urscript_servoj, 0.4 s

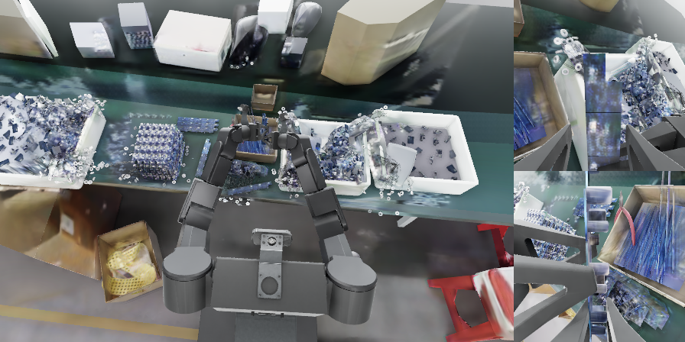R joints -44 3 25 -74 -55 -10 67, 589 21 237, 41 70 -58, 41 -71 -57, 12. L joints 44 -8 -22 74 58 7 -60, 620 39 260, 54 -69 -48, -39 -72 58, 45. Camera -105 33 1291, 46 1 -89, 6 -100 1
servoj([-0.7684, 0.0541, 0.4380, -1.2919, -0.9650, -0.1667, 1.1629]) # right
rq_move(224) # right
servoj([0.7762, -0.1364, -0.3777, 1.2946, 1.0192, 0.1182, -1.0536]) # left
rq_move(140) # left

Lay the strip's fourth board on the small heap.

rq_move(255) # right
servoj([0.7793, -0.1279, -0.3818, 1.2943, 1.0167, 0.1229, -1.0549]) # left
rq_move(138) # left
